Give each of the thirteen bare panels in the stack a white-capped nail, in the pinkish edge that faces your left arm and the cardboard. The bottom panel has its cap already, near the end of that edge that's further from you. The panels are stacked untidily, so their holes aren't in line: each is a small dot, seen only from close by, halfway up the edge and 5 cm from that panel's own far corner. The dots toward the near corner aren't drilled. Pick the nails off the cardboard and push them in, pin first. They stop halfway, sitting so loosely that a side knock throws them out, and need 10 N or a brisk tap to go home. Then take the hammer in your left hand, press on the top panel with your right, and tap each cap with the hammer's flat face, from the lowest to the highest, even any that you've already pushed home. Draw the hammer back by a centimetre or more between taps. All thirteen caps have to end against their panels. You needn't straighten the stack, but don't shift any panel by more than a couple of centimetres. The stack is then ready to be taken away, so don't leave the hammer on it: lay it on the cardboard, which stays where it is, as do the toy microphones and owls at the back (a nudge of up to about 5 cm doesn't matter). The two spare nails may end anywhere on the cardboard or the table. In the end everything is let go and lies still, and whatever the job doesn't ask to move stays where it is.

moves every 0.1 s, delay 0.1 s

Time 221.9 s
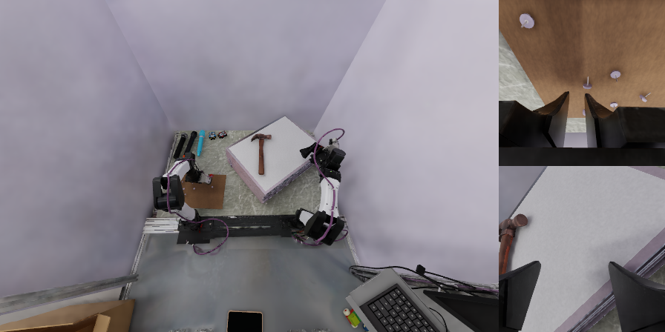C560 R591683380483533593586552497087 L415740355503600502484503401020

L500500494
L501500497
hold
L501499502
L501499502
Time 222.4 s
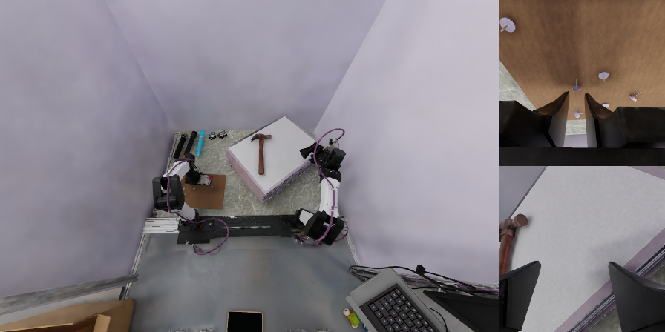C560 R591683380483533593586552497087 L415740353503600499484499401020

L501499502
L501499503
L501499503
L501499503
L501499503
L501499503
L501504503
L500510503
L500511503
L500511503
L500509501
L500507500
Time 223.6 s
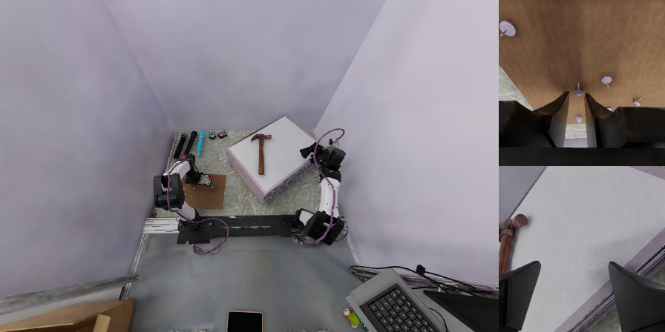C560 R591683380483533593586552497087 L415742354504600499484499401020

L500505500
L500505499
L500505499
L500505499
L500504499
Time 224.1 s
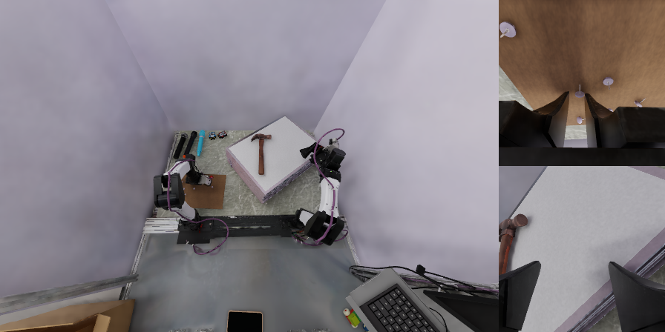C560 R591683380483533593586552497087 L415743354504600499484500401020

L500502499
hold
hold
hold
hold
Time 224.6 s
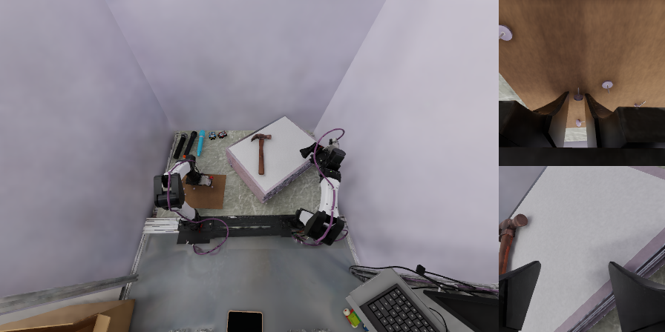C560 R591683380483533593586552497087 L415744354504600499484500401020

L500500500500500500494
L500500500500500500494
L500500500500500500490
L500500500500500500492
L500500500500500500493
L500500500500500500494
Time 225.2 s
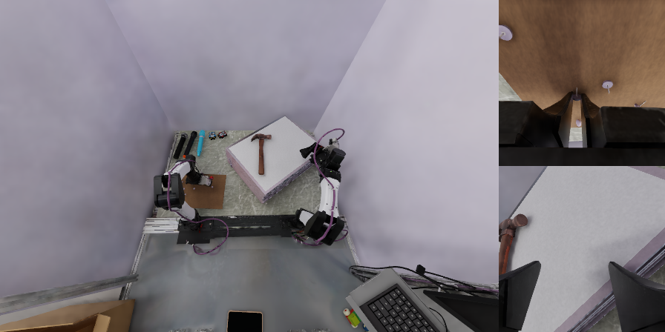C560 R591683380483533593586552497087 L415744354504600499484500401010

L500500500500500500495
L500499500500500500495
L500500500500500500504
hold
hold
hold
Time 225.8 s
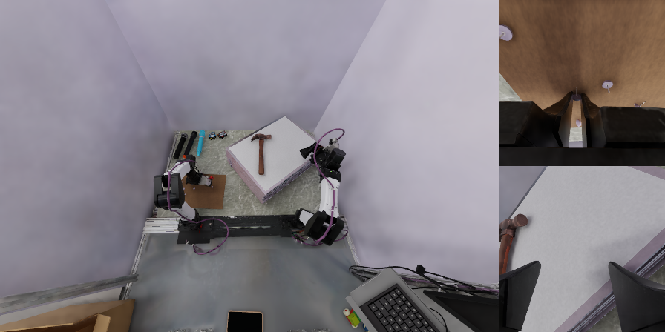C560 R591683380483533593586552497087 L415744353504600499484500401010

L500494498500498500500
L500489497499495500500
L500483497500477500500
L500476499501460500500
L499479508504451500500
L499484516506450500500
L500497511504463500500
L500508507501475500500
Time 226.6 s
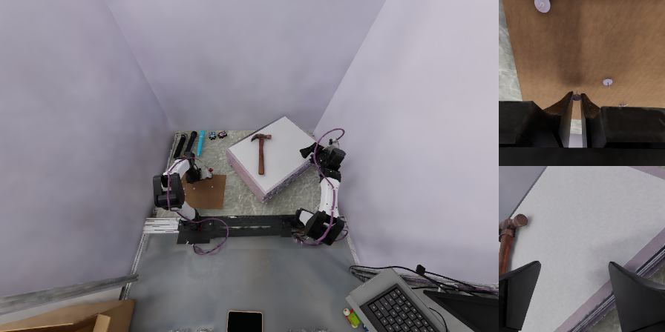C560 R591683380483533593586552497087 L414740354503600502527501404010

L500511503500486500500
L500510501499491500500
L500507500500494500500
L500506500500496500500
L500505500500497500500
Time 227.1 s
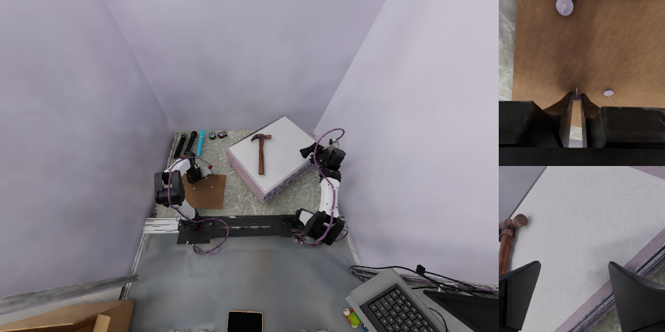C560 R591683380483533593586552497087 L415743354503600502537500407010

L500503501
L500502501500497500519
L500502500500497500519
L500502500500497500516
hold
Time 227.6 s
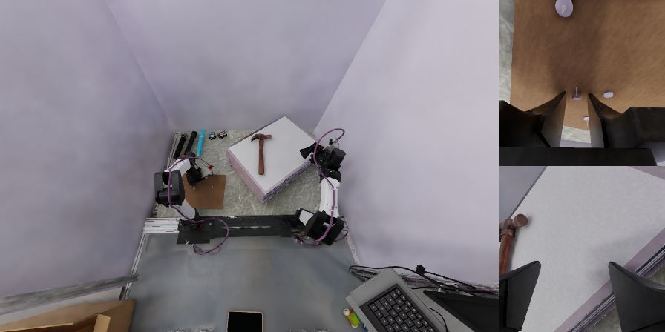C560 R591683380483533593586552497087 L415743354503600502538500407028

hold
hold
hold
L500495499
L500490498
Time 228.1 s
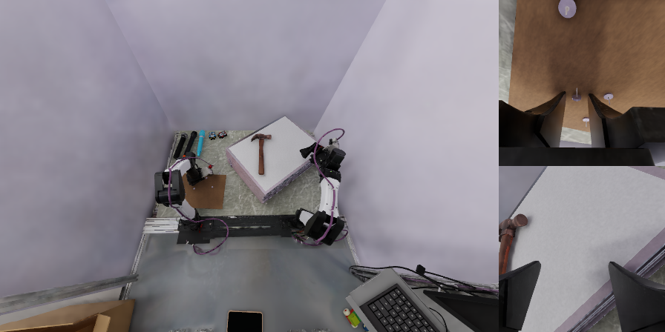C560 R591683380483533593586552497087 L415744354503600502539500408028

L504480499500503497500
L508470501501505493500
L510462505508507481500
L510457510516509470500
L504460508522509461494
L502465506525510457494
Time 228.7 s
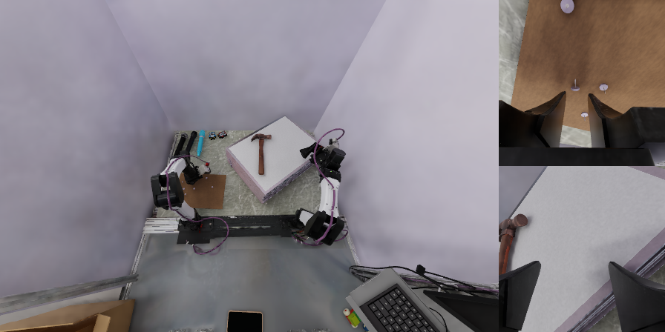C560 R591683380483533593586552497087 L414736354525597509539498408028

L498474504525507458494
L495478504524505460500
L499493508518503471500
L503505511513503480500
L513509509509504489500
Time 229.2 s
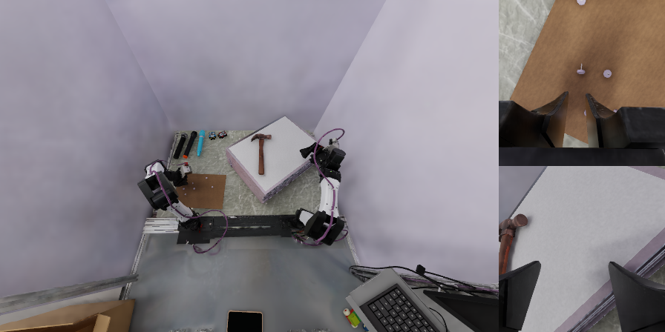C560 R591683380483533593586552497087 L408735353559576528544499410022

L519511506506504492500
L517509502503504494500
L515506502502504495500
L510500504503503497500
L508498503503503497500
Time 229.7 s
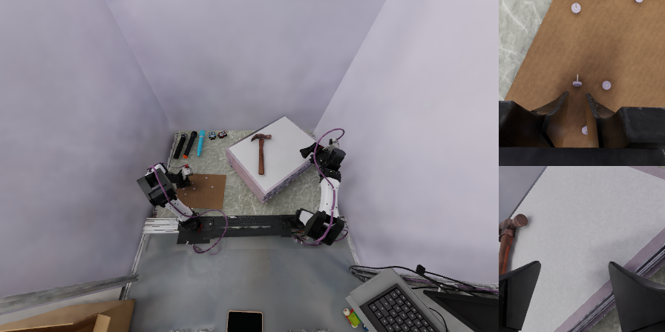C560 R591683380483533593586552497087 L411740353564572528542498409022

L508496503503502498500
L507495503503502498500
L507495503503502498500
L507495502503502497500
L507495502503502498500
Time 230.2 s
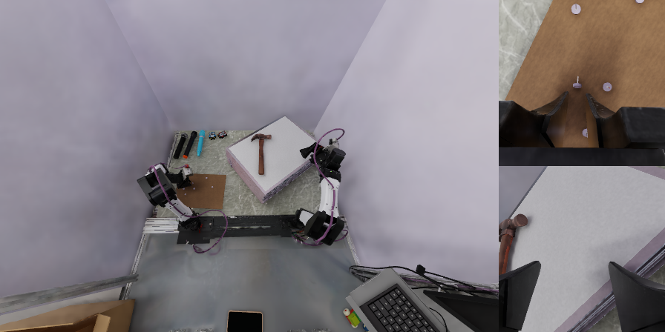C560 R591683380483533593586552497087 L412740353564571528541499409022

L505496501502502498500
L504497500
L502497499
L501498498
L500498498
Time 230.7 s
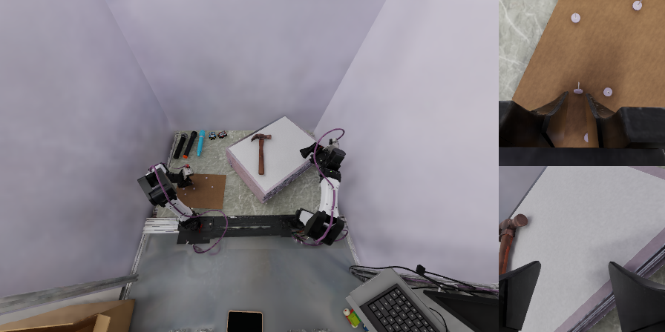C560 R591683380483533593586552497087 L413739354566569529540500408022

hold
hold
hold
L498499501
L498499502
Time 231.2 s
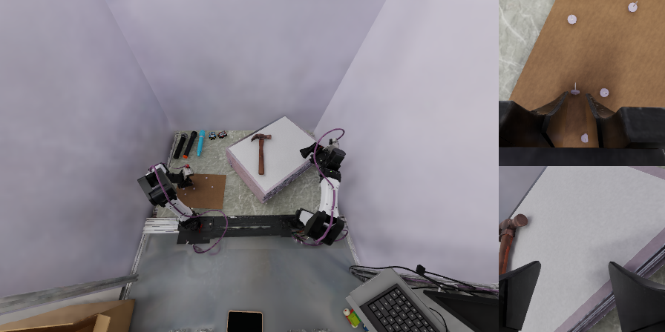C560 R591683380483533593586552497087 L414739353567569528539499408022

L498499502
L498499502
L499504503
L500508505
L500510505
L501511505
L502511503
L502510501
L503510500
L503510499
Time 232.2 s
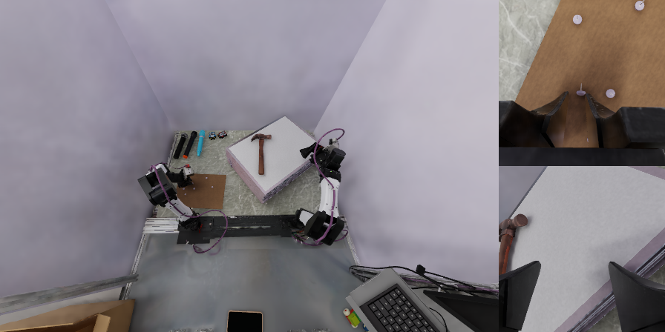C560 R591683380483533593586552497087 L413740355566570529539502408022

L503510498
L503509498
L502506498
L500503500
hold
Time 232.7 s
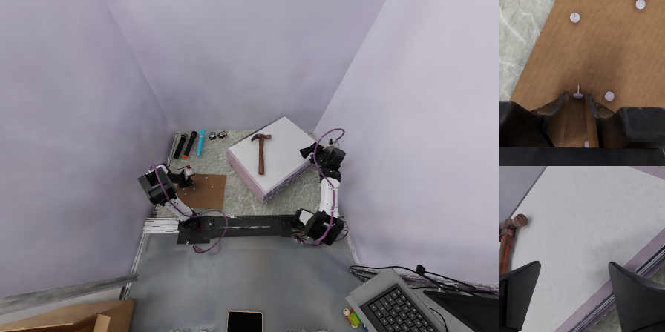C560 R591683380483533593586552497087 L414742355566569528540500408022

hold
L500500500500500500494
L500500500500500500494
L500500500500500501489
L500500500500500501491
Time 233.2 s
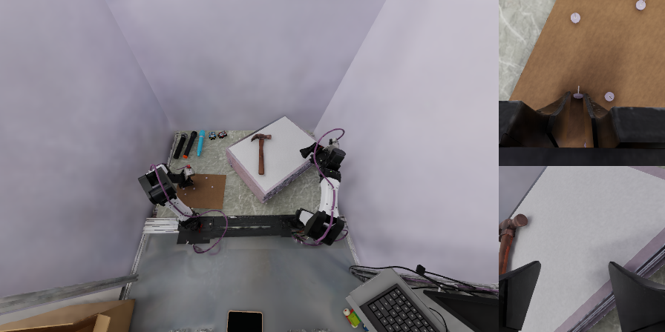C560 R591683380483533593586552497087 L414742355566569528540500408015

L500500500500500501492
L499500500500500501494
L499500500501500501495
L499500500501500501495
L500492499500500500504
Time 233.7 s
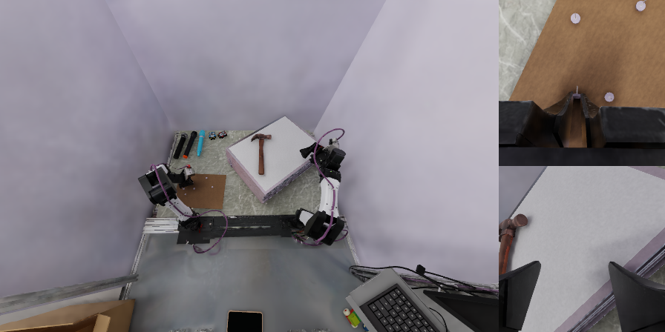C560 R591683380483533593586552497087 L414742355566569528540499408010

L501484498
L504467507501497498500
L506450516504493497500
L523442532508489493500
L540441543512487489500
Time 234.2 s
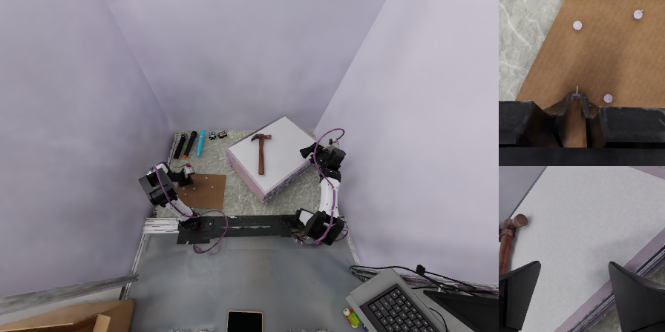C560 R591683380483533593586552497087 L416735358565569532543501410010

L556450540511488485500
L561458536510488484500
L556465530509488483500
L549465530509488484500
L544464533511488485500
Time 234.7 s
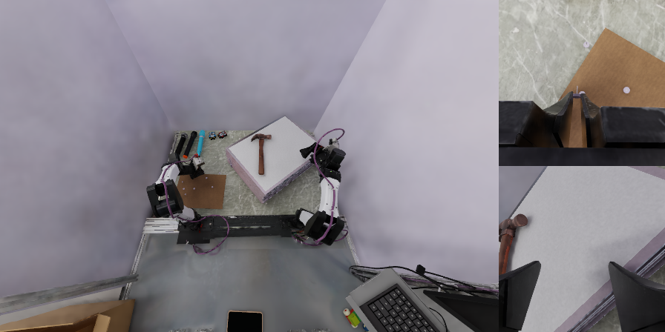C560 R591683380483533593586552497087 L439723367570556544551503414010

L541463534512489486500
L541462533513489487500
L540460534514488487500
L541466532511487489500
L543471530509488490500
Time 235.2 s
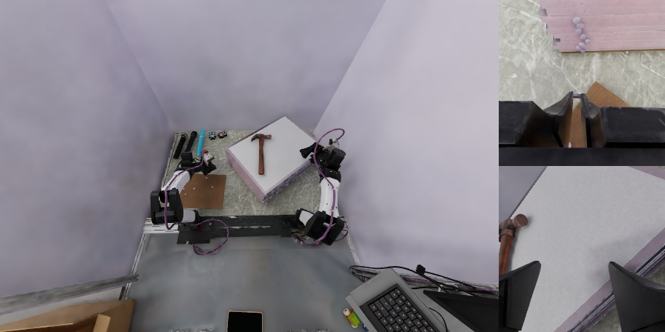C560 R591683380483533593586552497087 L458717374574542552558500418010

L536480524506491493500
L527488519504494495500
L516494521503494498500
L512496523503494499500
L509493524505494500500
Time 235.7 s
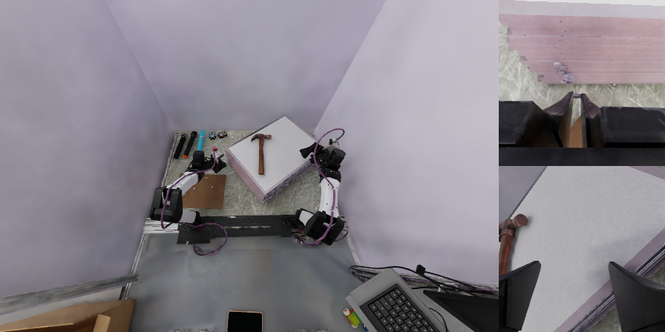C560 R591683380483533593586552497087 L471717376575539553559495420010

L508487525507495500500
L504481525508495500500
L502478526509495499500
L501477524509496499500
L501478523509496499500
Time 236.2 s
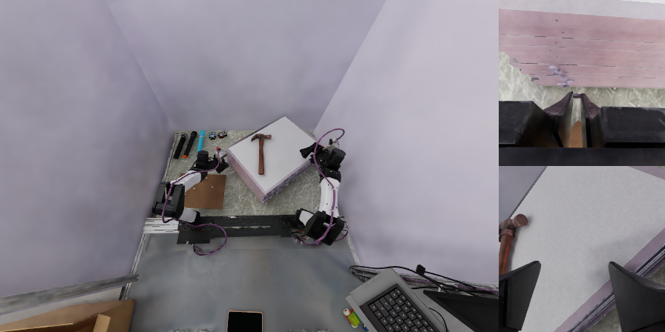C560 R591683380483533593586552497087 L474719378574540553560494420010

L500479521509497500500
L500478520509497500500
L500478520509497500500
L499478519509497500500
L499481517508497499500
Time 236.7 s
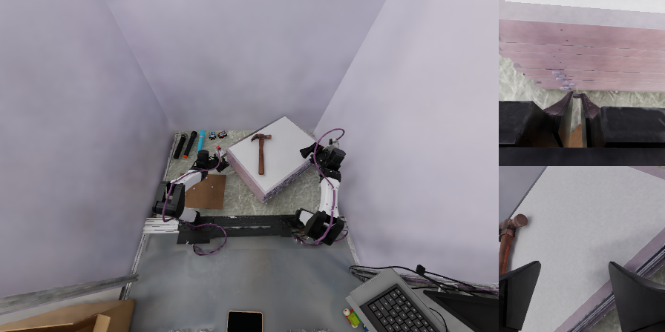C560 R591683380483533593586552497087 L474716381574539555561496421010

L499488511505498500500
L499495505
hold
hold
L500502498
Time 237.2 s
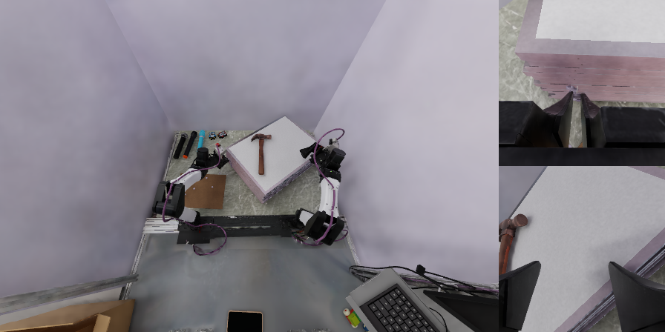C560 R591683380483533593586552497087 L474713384573536559563501422010

L500503498
L500502498
L500502498
L500503498
L500502498
L500502498
L500502498
L501502499
L502502501
L502502501
L503501501
L502499501
L501497502
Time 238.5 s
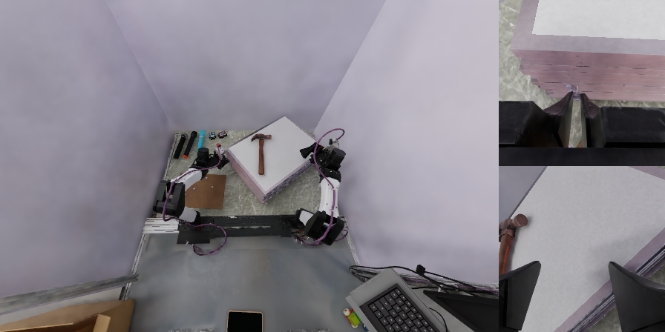C560 R591683380483533593586552497087 L474714383573537558562500422010

L501497502
L500497502
L500497502
L500498501
hold
hold
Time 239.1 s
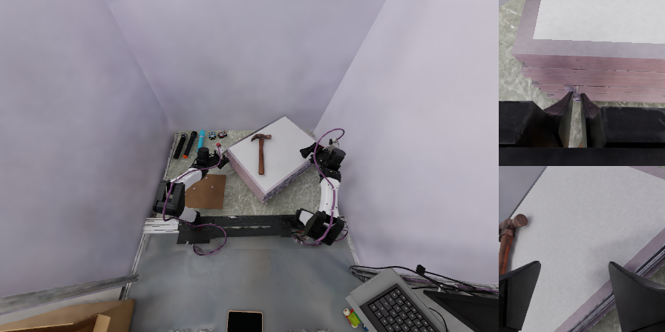C560 R591683380483533593586552497087 L475713384573536558563500422010

hold
L501500500
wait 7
L502500502
L504500504
L504500504
L503501503
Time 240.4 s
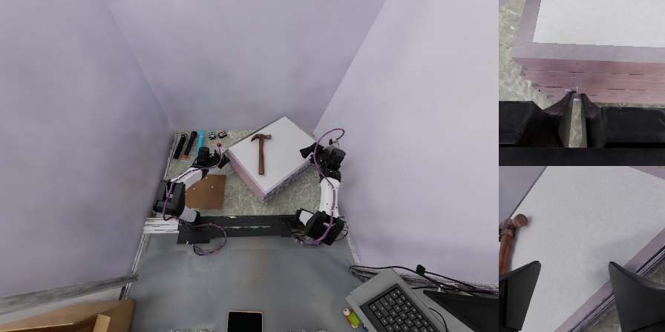C560 R591683380483533593586552497087 L476713385573537558562500422010

L500500501
hold
hold
L504500503501500499490
L508500506
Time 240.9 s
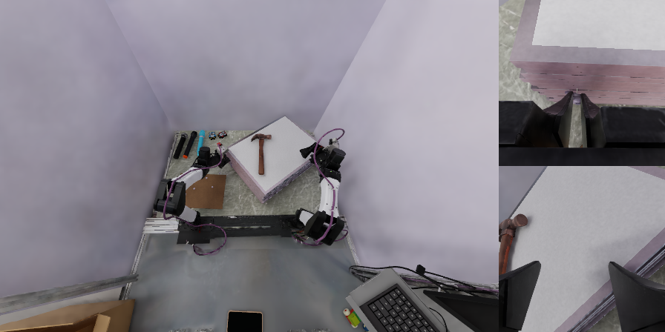C560 R591683380483533593586552497087 L476713385573537558563500422010

L511500509
L513500510
L512499509
L508500506
L509499506
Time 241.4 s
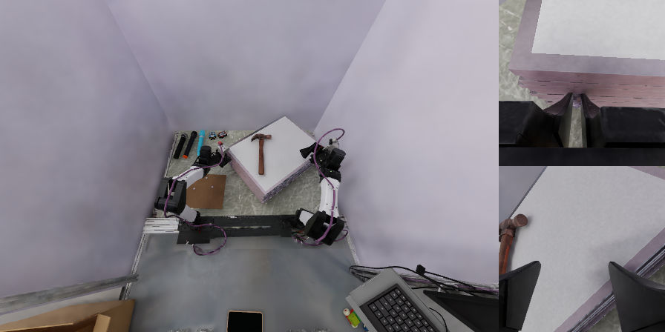C560 R591683380483533593586552497087 L477714386573537558563498422010

L509499506
L509499506
L509499506
L509499506
L509499506
L509499506
L509499506
L509499506
L509499506
L509499506
L507499504503501500514
L505499503503501500510
L505499503503501500509
L507500500502503500500
L506498497502504499500
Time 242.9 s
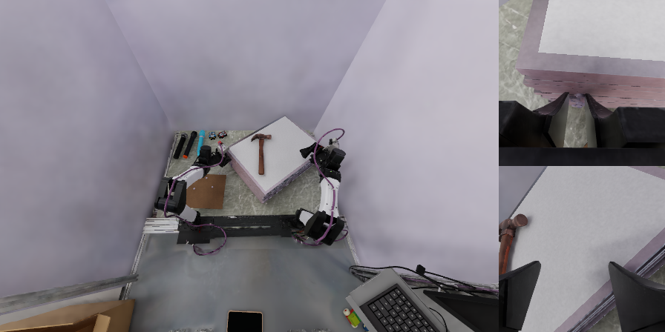C560 R591683380483533593586552497087 L476714387571538559565499424020

L504497493502505499500
L486496490501497501500
L469495488499489503500
L455498484495474506500
L445502482492462508500
L446511480487454508500
L446519480484449508500
L450525478481448506500
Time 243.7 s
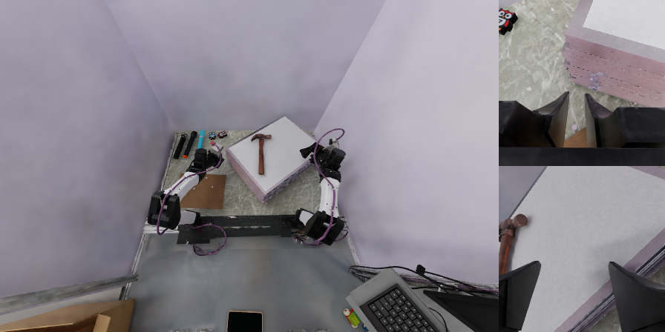C560 R591683380483533593586552497087 L463709383543544579588501452020

L449527476480446504500
L447524476479445502500
L448517477481444500500
L450510481483444497500
L452512481483444496500
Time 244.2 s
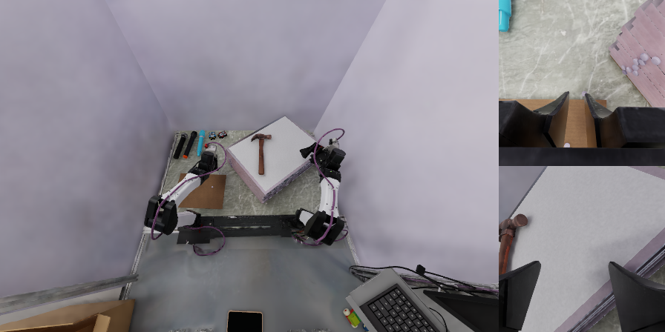C560 R591683380483533593586552497087 L450715376495564577600496509020

L453518477481445494500
L453520474480446493500
L451518472481446491500
L450517471481445490500
L452516470482446489500
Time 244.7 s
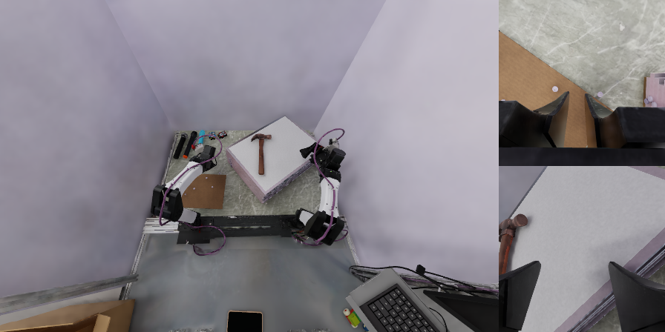C560 R591683380483533593586552497087 L437719373465580549575493565020

L455516469483447488500
L458515468485448485500
L462514468486448483500
L464513469489449481500
L467513471491449480500
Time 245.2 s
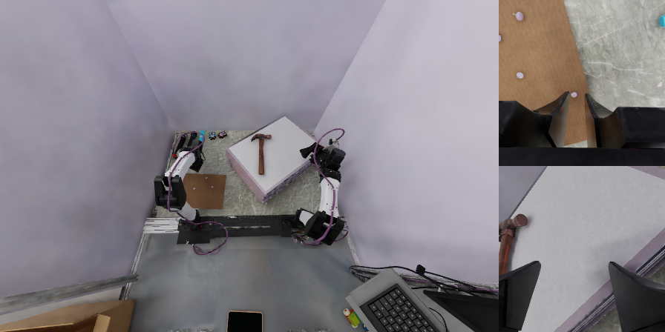C560 R591683380483533593586552497087 L420723369462592513519494598020

L469513472494449480500
L470512473496449479500
L471511477500450479500
L470510480503450480500
L469511483506452482500
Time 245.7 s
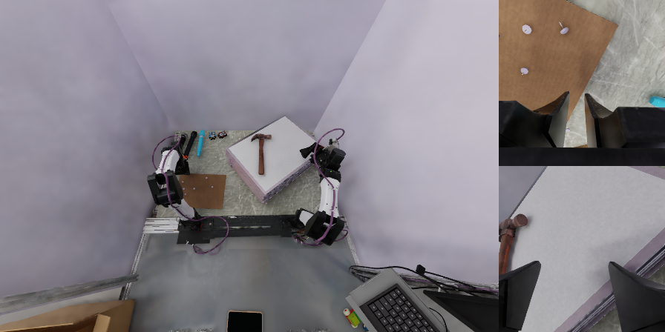C560 R591683380483533593586552497087 L404726364482598498456494590020

L468514483507454484500
L477523483505466488500
L486530483503477492500
L499534484499488494500
L507534484497494494500
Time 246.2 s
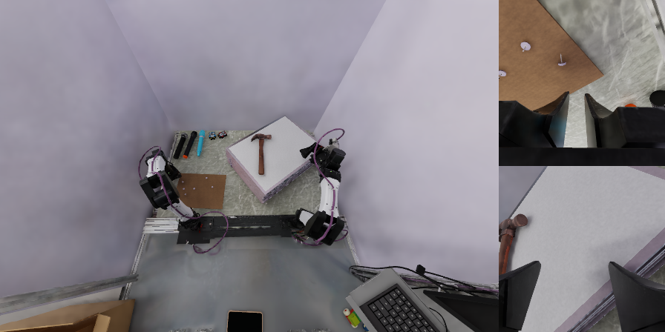C560 R591683380483533593586552497087 L393732360494600501423494563020

L509528484495497495500
L509524483494498495500
L507517484494498496500
L507513485495499496500
L507511485495499496500
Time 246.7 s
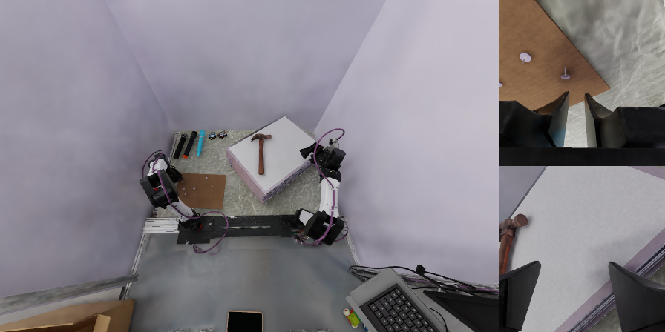C560 R591683380483533593586552497087 L394737360495600501421495562020

L507510484495499496500
L508511483494499496500
L508511483494499496500
L507509484495499496500
L504505489496499497500
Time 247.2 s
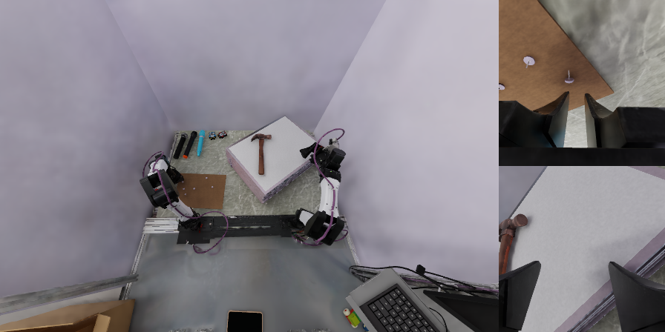C560 R591683380483533593586552497087 L395739357497600499421498561020

L503502493497500498500
L503500496
L502500497
L501499499
hold
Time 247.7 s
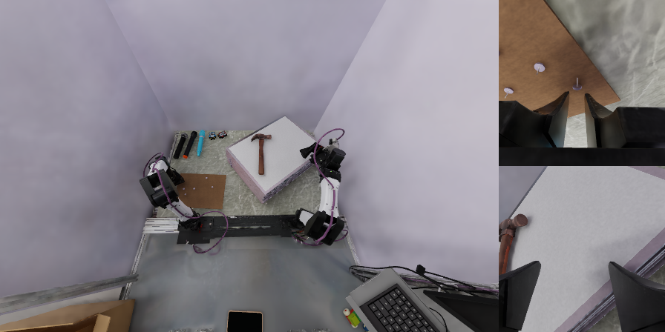C560 R591683380483533593586552497087 L395740355499600496421501561020

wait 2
L499499502
L499499502
L499499502
L499499502
L499499502
L499499502
L499504502
L498510502
L498511502
L498512502
